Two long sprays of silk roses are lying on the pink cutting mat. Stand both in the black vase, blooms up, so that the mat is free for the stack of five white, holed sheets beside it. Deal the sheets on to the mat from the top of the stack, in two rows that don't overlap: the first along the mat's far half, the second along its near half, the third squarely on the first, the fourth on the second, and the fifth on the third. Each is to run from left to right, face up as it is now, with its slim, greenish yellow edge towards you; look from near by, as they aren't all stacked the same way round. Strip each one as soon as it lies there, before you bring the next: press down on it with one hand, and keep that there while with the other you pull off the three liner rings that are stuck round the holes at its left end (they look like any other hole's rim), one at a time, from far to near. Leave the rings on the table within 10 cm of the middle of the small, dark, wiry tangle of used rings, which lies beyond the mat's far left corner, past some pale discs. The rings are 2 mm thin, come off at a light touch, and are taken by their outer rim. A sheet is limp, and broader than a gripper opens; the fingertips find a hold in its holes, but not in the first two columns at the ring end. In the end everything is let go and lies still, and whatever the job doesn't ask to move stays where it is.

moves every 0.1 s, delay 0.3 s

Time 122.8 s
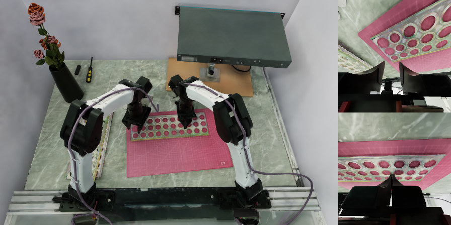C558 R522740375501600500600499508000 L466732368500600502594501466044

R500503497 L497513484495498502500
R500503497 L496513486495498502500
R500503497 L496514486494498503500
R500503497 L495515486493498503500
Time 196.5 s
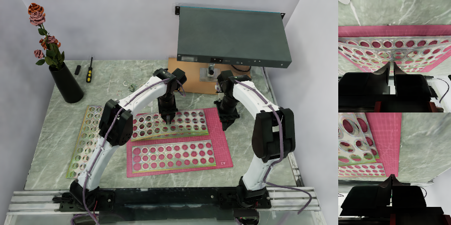C558 R563723365500600499600500510000 L503728378504600501599496511009

L498497501
L499498500
L499498500
L499498500
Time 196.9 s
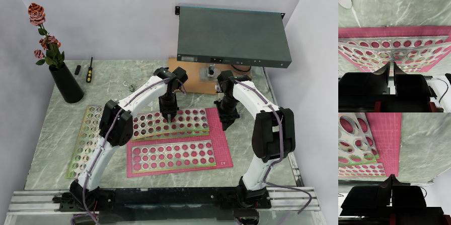C558 R563723365500600499600500510000 L504726379505600504599495511009

L499498499
L499498499
L499497499
L499496499
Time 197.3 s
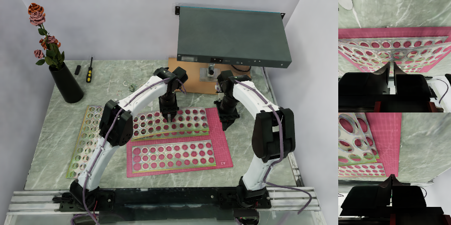C558 R563723365500600499600500510000 L504727380505600504599495511010

L499496500
L499496500
L500496500
L500498500
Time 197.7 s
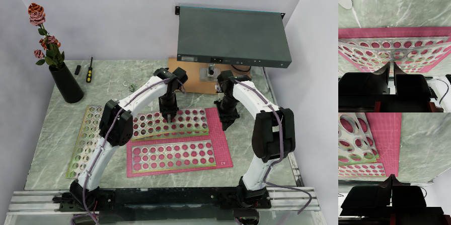C558 R563723365500600499600500510000 L503727379504600504599495511010

hold
hold
hold
hold
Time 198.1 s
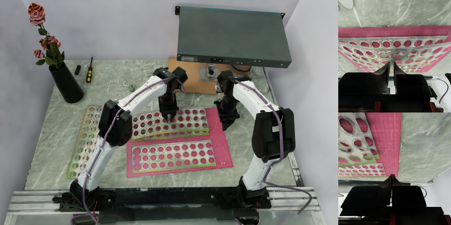C558 R563723365500600499600500510000 L504726379505600505599495511010

L500506500499500501491
L500511500498500502491
L500516500497500503491
L500521500496500503491
L500526500496500504491
L500531500495500504491
L500530500495500504491
L500530500496500504491
L500528501496500504491
L501528501496500504491
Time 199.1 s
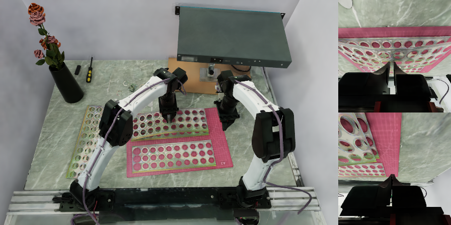C558 R563723365500600499600500510000 L503728379504600503599496511010

L500528500496500504491
L500528501496500504491
L500525501497500503491
L501524501497500503491
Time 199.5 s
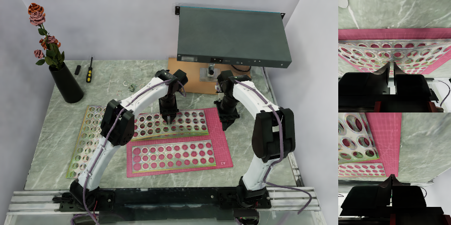C558 R563723365500600499600500510000 L503731379502600501599498511010

L501523501497500503491
L500522501497500503491
L500520501498500503491
L501517501
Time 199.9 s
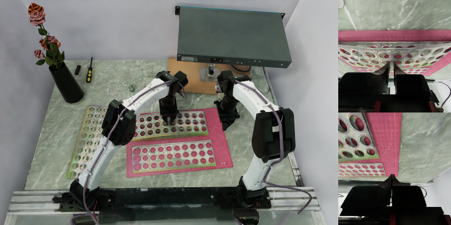C558 R563723365500600499600500510000 L503733379501600500599499511010

L501517501
L501517501498500502491
L501515500
L501510500
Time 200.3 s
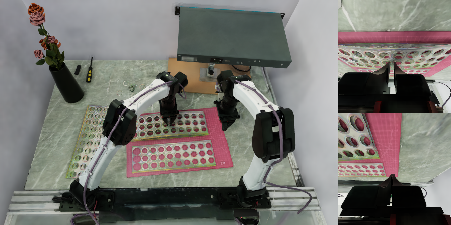C558 R563723365500600499600500510000 L503734379501600500599499511010

L501503500
L501499501
hold
hold
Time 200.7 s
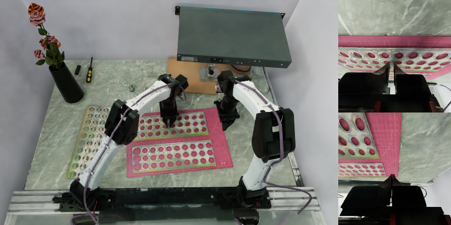C558 R563723365500600499600500510000 L503739379499600498599502511009

L501499500500500500517
L500500500500500500517
L500500499500500500516
L499501498
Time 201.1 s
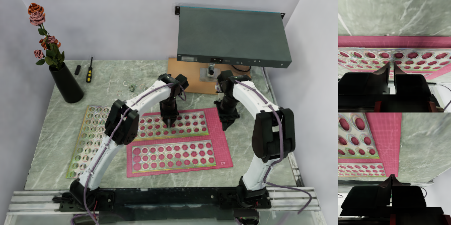C558 R563723365500600499600500510000 L503738379499600498599501511010

L499501499
L499501498
L498501498
L498494498
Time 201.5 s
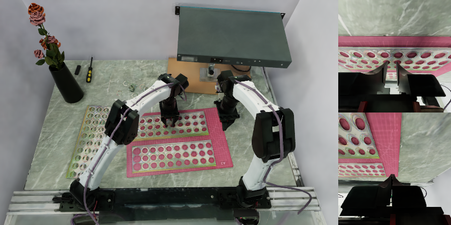C558 R563723365500600499600500510000 L504738379500600499599501511025

L499488498501500499500
L499482499502500498500
L499475500503500497500
L499471500503500497500
L499466499504500496500
L500466500504500496500
L500467500504500496500
R486503503 L485472502502507498506
R472506507 L470475505501514499506
R469507508 L467476505501515499500
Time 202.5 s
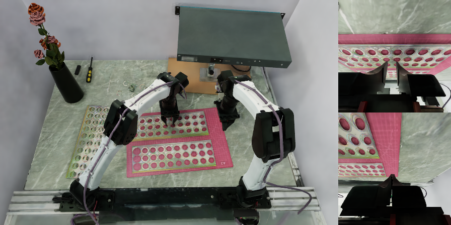C558 R563723365500600499600500510000 L504735380501600501599499511025

R461508510 L458476508500519500507
R460507510 L455477511500521500507
R465505511 L461479509500520500505
R462506511 L458481505499521500506
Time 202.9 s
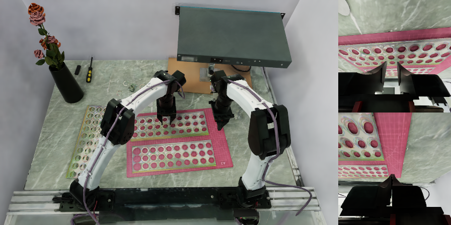C558 R556726366501600497599499511000 L498732380500600500600500501033

R460506511 L456481504499522501506
R465505510 L462481503500519500505
R463506509 L462484504501516499500
R466506506 L464487502501513499500
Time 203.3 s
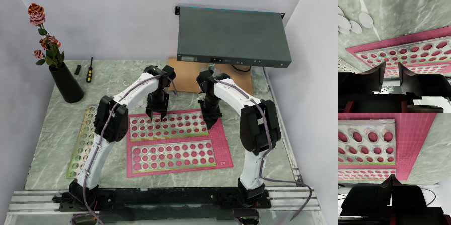C558 R545728369501600498599499510000 L487731383499600498599501484042

R467505507 L467490502501511499500
R476504503 L477489505503508498500
R481502500 L481491505504506498500
R485501500 L483491503504505497500
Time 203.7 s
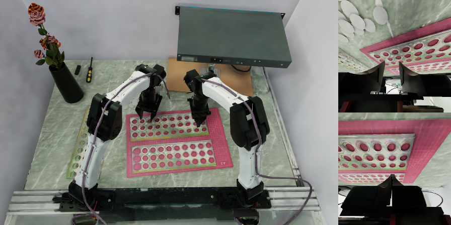C558 R533730373501600500600499510000 L476731382497600494596502472043

R484501500 L483491502504504497500
R484502499 L483491504504502497500
R487502497 L485490505504502497500
R490501497 L489490505504502497500
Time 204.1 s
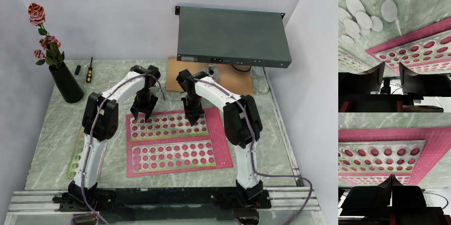C558 R529731374500600500600500509000 L472733382496600494595502469043

R491500498 L490490504504502497500
R491500498 L490490503504502497500
R489501498 L488490503504501498500
R491501496 L489489504504501498500
